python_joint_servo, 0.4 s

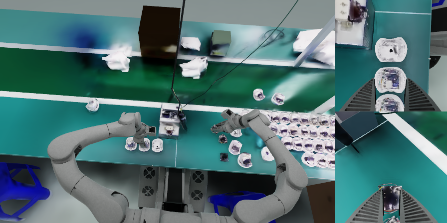R joints -21 -65 -70 -94 42 -54 49, 562 -245 73, 18 40 -90, 80 -59 -11, 32. L joints -23 63 119 -127 -37 57 -49, 423 204 102, 1 -10 -99, -100 -5 -1, 62. Camera 35 57 1306, 45 2 -89, 7 -100 2
right.servo_j([-0.362, -1.132, -1.215, -1.635, 0.725, -0.935, 0.856])
right.gripper.move(0.032)
left.servo_j([-0.409, 1.102, 2.077, -2.211, -0.643, 1.000, -0.860])
left.gripper.move(0.062)

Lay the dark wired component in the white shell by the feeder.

right.servo_j([-0.478, -1.181, -1.126, -1.595, 1.004, -0.943, 0.839])
right.gripper.move(0.023)
left.servo_j([-0.341, 1.335, 2.068, -2.201, -0.675, 0.670, -0.835])
left.gripper.move(0.063)
